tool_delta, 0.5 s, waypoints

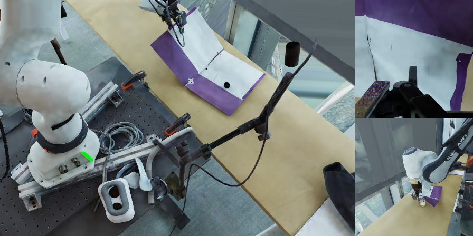R -6 848 954, 24 96 -14, -73 27 63, 60. Camera 990, 0 86 51, 100 0 0

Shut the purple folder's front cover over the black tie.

R498406474479498499499
